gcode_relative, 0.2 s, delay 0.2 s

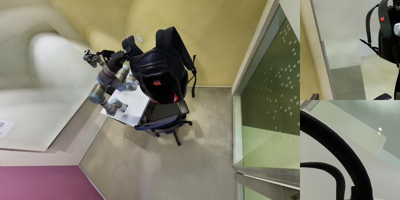R 786 -196 816, 88 38 27, 14 -77 62, 12. L -92 104 684, 99 9 -14, 7 -98 -16, 87. Camera 1160 -546 978, -56 37 -74, 82 39 -42

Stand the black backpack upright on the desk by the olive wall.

T1 G91 G1 X-7.8 Y60.7 Z-11.8 A0.3 B0.1 C1.3 S0.0
